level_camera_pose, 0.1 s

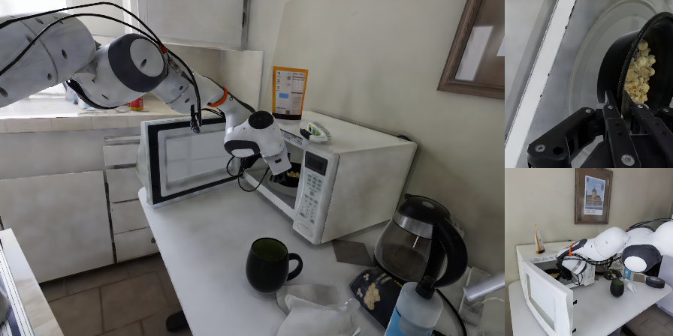R 158 416 958, 35 75 57, 39 -67 63, 12. Camera 526, 3 38 93, 100 -9 0
R540604489535575557539433563012

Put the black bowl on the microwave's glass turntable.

R538607491534575557540434563042
